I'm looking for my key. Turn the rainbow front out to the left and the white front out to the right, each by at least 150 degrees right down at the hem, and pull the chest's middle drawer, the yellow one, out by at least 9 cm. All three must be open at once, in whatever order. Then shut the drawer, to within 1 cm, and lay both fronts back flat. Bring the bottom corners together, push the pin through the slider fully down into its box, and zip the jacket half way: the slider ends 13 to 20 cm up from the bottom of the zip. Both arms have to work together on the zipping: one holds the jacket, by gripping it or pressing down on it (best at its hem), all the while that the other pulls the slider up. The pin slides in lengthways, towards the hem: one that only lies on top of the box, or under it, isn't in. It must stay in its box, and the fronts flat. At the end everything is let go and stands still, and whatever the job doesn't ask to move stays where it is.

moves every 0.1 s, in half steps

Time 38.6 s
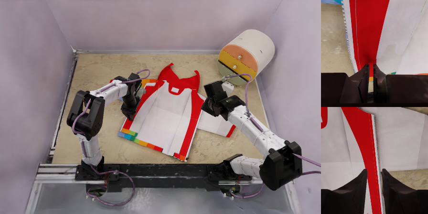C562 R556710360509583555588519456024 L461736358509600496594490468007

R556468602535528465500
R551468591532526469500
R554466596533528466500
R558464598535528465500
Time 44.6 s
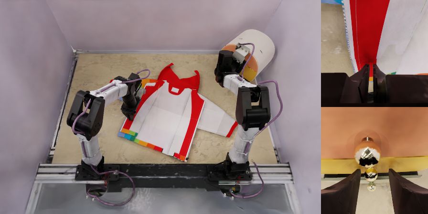C562 R601708423570533564568498426046 L461736358509600496594490468007

R491502508502494503500
R494502506
R497502502
hold
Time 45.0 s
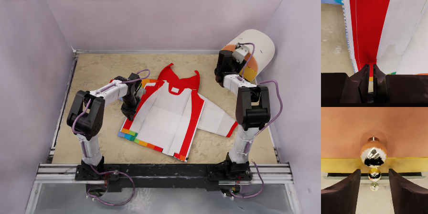C562 R600708424568533565570499428046 L461736358509600496594490468007

hold
hold
hold
R501500497499500498460
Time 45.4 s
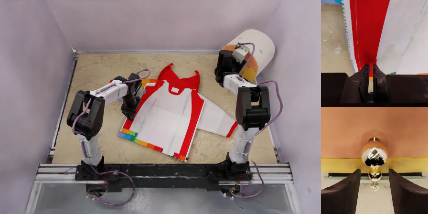C562 R600708424568533566570499428040 L461736358509600496594490468007

R501502497499500498460
R501502497499500498466
R501500497500500500480
R501502497500500500480
R501502497500500500480
R501502497
R499502498
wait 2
R491502489
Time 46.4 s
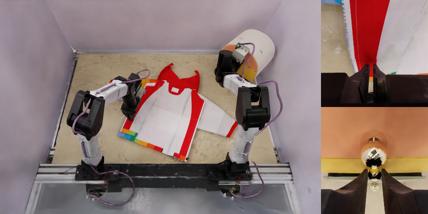C562 R600708424568533566570499428021 L461736358509600496594490468007

R483502482
R463502462
R447502441
R435502428
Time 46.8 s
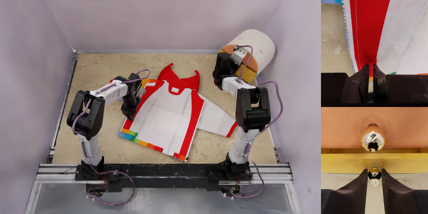C562 R597708420568531567570500429021 L461736358509600496594490468007

R435502428494504502490
R448502439494504502490
R455500446494502502490
R460500450494502502490
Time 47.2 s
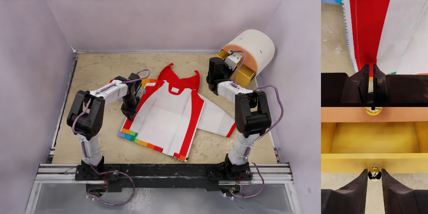C562 R590708414568531566570500428021 L461736358509600496594490468007

R465500454494502502490
R470500458494502502490
R476500463
R479500468
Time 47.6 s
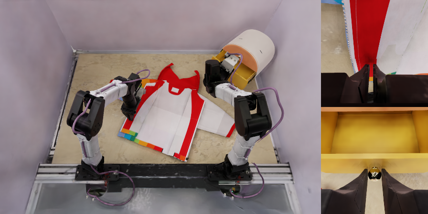C562 R586708410568531566569500428021 L461736358509600496594490468007

R482500469
R482500469
R478500467
R481500467
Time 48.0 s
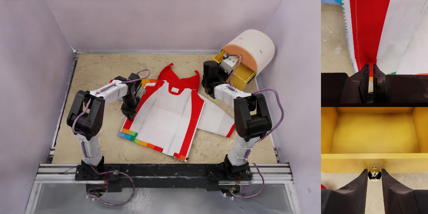C562 R584708408568531566569500428021 L461736358509600496594490468007

R484500472
R489500476
R491500479
R491500479
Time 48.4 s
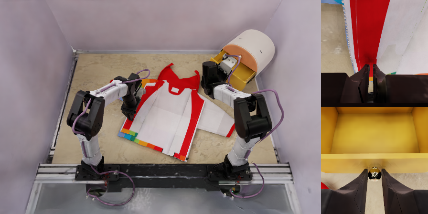C562 R583708408568531566569500428021 L461736358509600496594490468007

R491500479
R494500480
R498500487
R503500491
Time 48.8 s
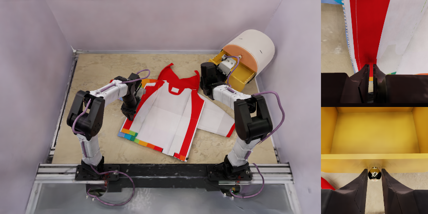C562 R582708406568533566569501428021 L461736358509600496594490468007

R507500496
R508498497
R506498498
R504498499
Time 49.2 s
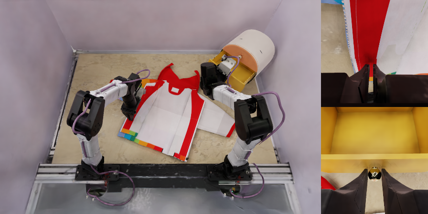C562 R581708405568533566569501428021 L461736358509600496594490468007

hold
R513498508
R522498519
R543498539
R563498559
R573498574
R570498576
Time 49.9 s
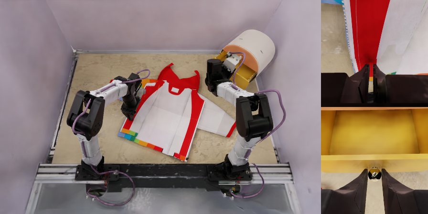C562 R587708410567535565570499428021 L461736358509600496594490468007

R560498569
R550498558504500495490
R543498551504500495490
R538498547
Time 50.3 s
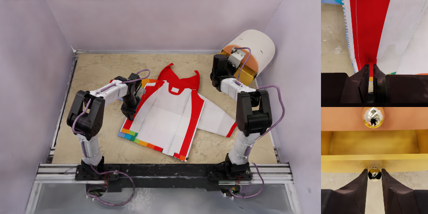C562 R594708417567535565570499428021 L461736358509600496594490468007

R533500543
R531500540
R525500534
R524500532
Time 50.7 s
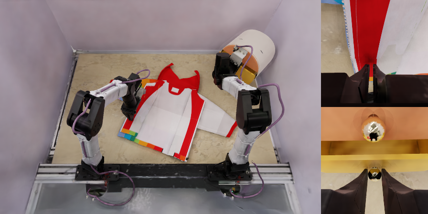C562 R597708419567535565570499428021 L461736358509600496594490468007

R525500534
R529500536
R526500536
R523500531
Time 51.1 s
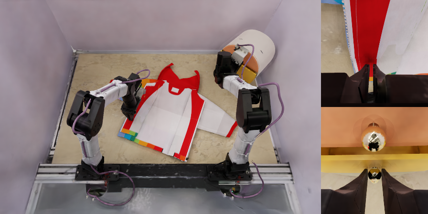C562 R598708421567535565570499428021 L461736358509600496594490468007

R518500527
R515500523
R515500523
R515500523
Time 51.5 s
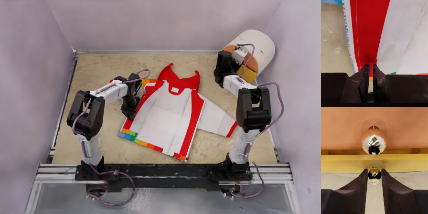C562 R599708421568535565570499428021 L461736358509600496594490468007

R513500523
R507500514
R500500507
R495500503
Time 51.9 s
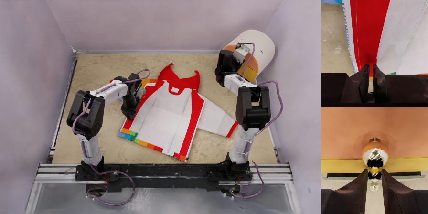C562 R601708423568533565569498428021 L461736358509600496594490468007

R495500503
R495500503
R495500503
R495500503
R494500502
R497500502
R496500501
R496502501
R496500501
R497500502
R498500501501500502514
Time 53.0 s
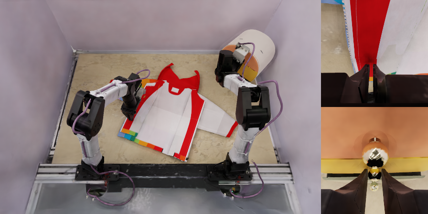C562 R601708423569533565569498428021 L461736358509600496594490468007

R498500501501500502514
R498500501501500502513
hold
hold
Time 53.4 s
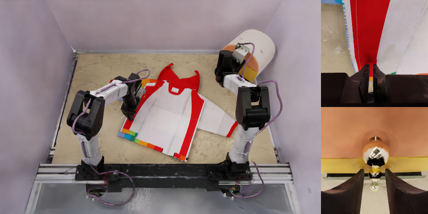C562 R601709424569533565569498428034 L461736358509600496594490468007

hold
hold
R481498482
R464498464
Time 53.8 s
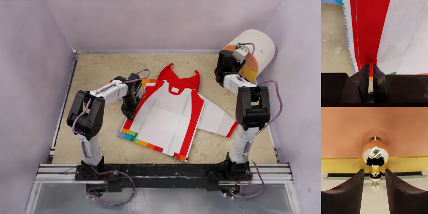C562 R600709424568533565569499428034 L461736358509600496594490468007

R448498443
R434490426
R434472419
R462466434503506498500
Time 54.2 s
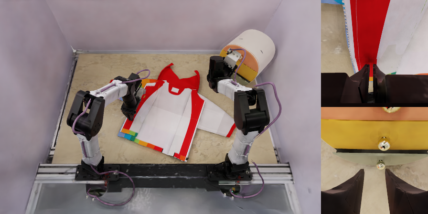C562 R590711418565535567572499431034 L461736358509600496594490468007

R472474428499508498500
R472484421492508498500
R463492404486508500500
R473492419486506497500
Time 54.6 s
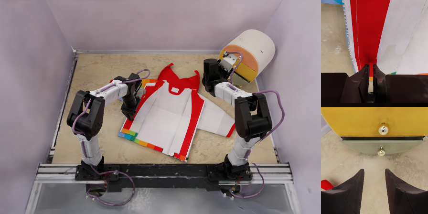C562 R583707410565535568572502430034 L461736358509600496594490468007

R473496415481502500500
R481508405473502503500
R477516393467500508500
R470518386462498511500
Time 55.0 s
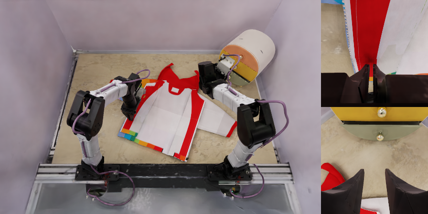C562 R576706402562541567573502431034 L461736358509600496594490468007

R461522382458492513500
R465526389458492513500
R466522391459492515500
R462516391458492516500
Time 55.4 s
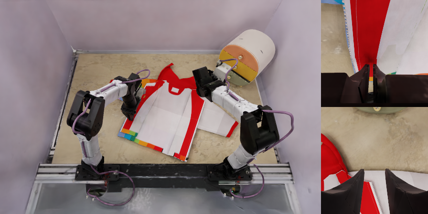C562 R568709388554557561577497436034 L461736358509600496594490468007

R463512397462492515500
R461506397462490515500
R463508393462490518500
R465506396462490515500
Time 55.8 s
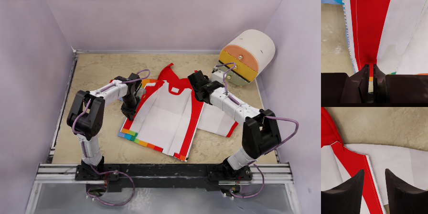C562 R561712378546569555580494440034 L461736358509600496594490468007

R462506396463490517500
R461506394461490516500
R465504396462490515500
R465504396462490515500
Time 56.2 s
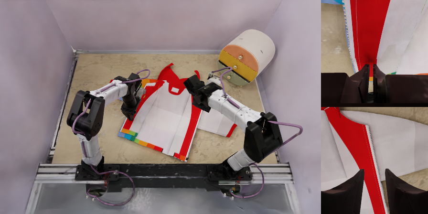C562 R553714367536581546584494446034 L461736358509600496594490468007

R464504394462490515500
R465502396463490517500
R466504393462490515500
R466504391461490516500
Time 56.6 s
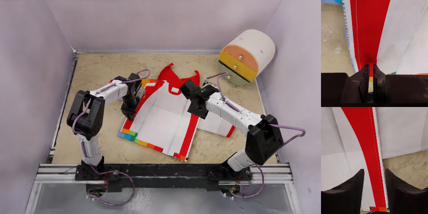C562 R545716355524591535588495452034 L461736358509600496594490468007

R470506393462490515500
R468508389461490514500
R471512387459490515500
R476514387459490510500
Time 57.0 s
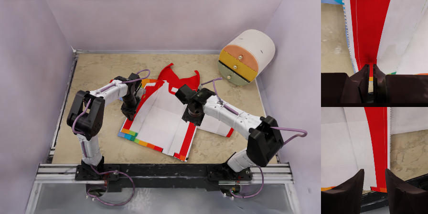C562 R536717344512596524591499458034 L461736358509600496594490468007

R479522385457490511500
R479524385459490510500
R481526388459490510500
R491518410468494506500
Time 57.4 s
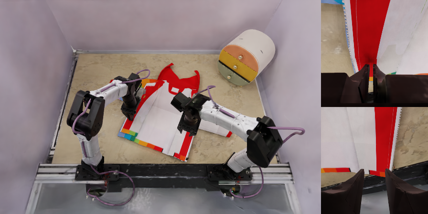C562 R530721332504600509593500463034 L461736358509600496594490468007

R500524435476496504500
R508532454483498499500
R512540461484498498500
R513538465486498497500
